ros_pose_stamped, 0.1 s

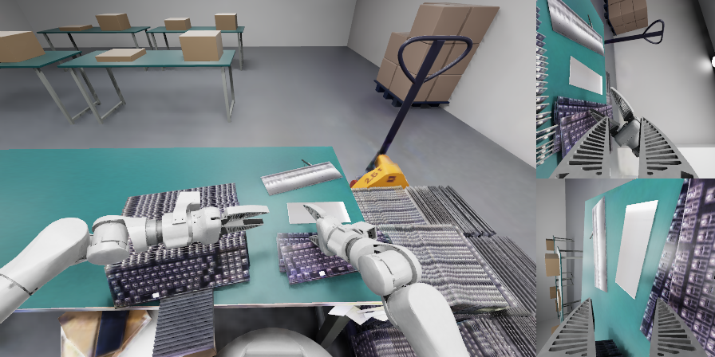R 503 -115 92, 76 25 -59, -56 -18 -81, 101. L 430 45 211, 35 -91 -22, -8 -26 96, 49. Base. Camera 59 23 675, 75 0 -66, 1 -100 0
right_pose: {position: {x: 0.5034, y: -0.1146, z: 0.0925}, orientation: {x: -0.723, y: 0.524, z: -0.264, w: 0.366}}
right_gripper: {position: 0.1007}
left_pose: {position: {x: 0.4301, y: 0.0449, z: 0.2115}, orientation: {x: 0.776, y: 0.078, z: 0.164, w: 0.604}}
left_gripper: {position: 0.0491}
base: {forward: 0.0000, left: 0.0000, turn_left: 0.000}

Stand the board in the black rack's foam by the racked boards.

right_pose: {position: {x: 0.4749, y: -0.1135, z: 0.0912}, orientation: {x: -0.712, y: 0.518, z: -0.274, w: 0.387}}
right_gripper: {position: 0.0598}
left_pose: {position: {x: 0.4302, y: 0.0451, z: 0.2117}, orientation: {x: 0.776, y: 0.078, z: 0.165, w: 0.604}}
left_gripper: {position: 0.0507}
base: {forward: -0.0001, left: 0.0000, turn_left: 0.000}
